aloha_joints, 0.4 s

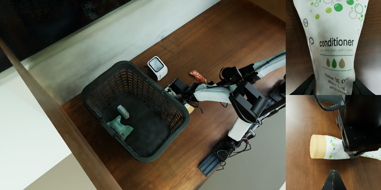R joints 55 110 61 13 -10 -28, 263 195 103, 30 77 -56, 94 -15 30, 0. L joints 8 101 54 -27 12 9, 348 270 24, 28 -16 -94, -4 -99 16, 39. Camera 121 720 1011, 35 -28 -89, -64 -77 -1
[0.144, 1.770, 0.950, -0.479, 0.202, 0.154, 0.39, 0.962, 1.916, 1.068, 0.229, -0.180, -0.495, 0.00]

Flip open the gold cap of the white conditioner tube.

[0.140, 1.780, 0.956, -0.459, 0.217, 0.149, 0.28, 0.979, 1.985, 1.156, 0.195, -0.219, -0.531, 0.00]
